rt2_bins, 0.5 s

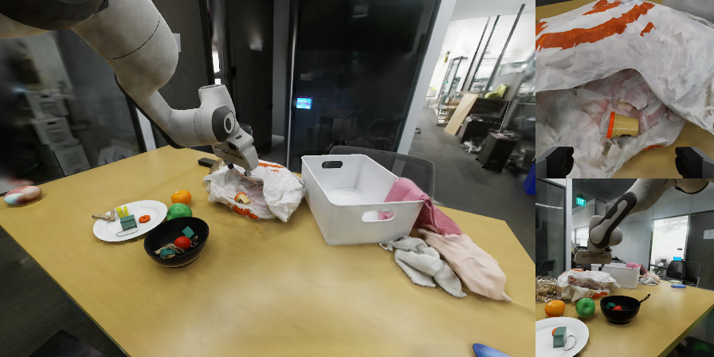R 702 35 170, 26 -9 -96, -36 -93 -1, 78. Camera 102 -313 477, 83 33 -45, 37 -93 0

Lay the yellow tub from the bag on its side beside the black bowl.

0 128 128 128 128 128 128 0
